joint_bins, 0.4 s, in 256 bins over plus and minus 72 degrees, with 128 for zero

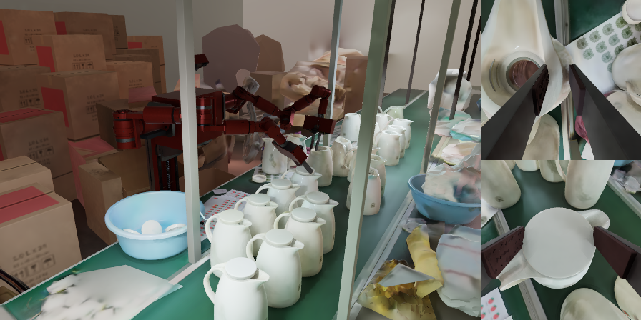R joints 1 114 -9 -25 108 46 -14, 542 141 218, 34 57 -75, 86 -51 0, 77. L joints -139 -50 108 -86 -69 119 72, 429 513 190, -3 -30 -95, -100 8 1, 22. Camera 1133 -1244 794, -53 78 -34, 83 56 0

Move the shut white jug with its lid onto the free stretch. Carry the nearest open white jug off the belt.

130 128 120 126 135 124 130 242 125 128 128 129 127 130 127 0
